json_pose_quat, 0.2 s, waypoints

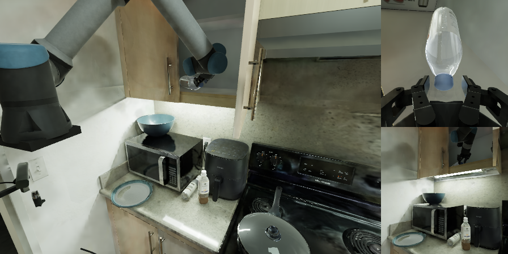R 730 -271 702, 72 44 -53, 66 -68 33, 52. Camera -307 -546 789, 90 30 -32, 32 -95 0
{"arm": {"position": [0.730, -0.271, 0.702], "rotation": [0.038, -0.779, -0.399, -0.482], "gripper": 0.052}}

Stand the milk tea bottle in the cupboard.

{"arm": {"position": [0.720, -0.276, 0.709]}}
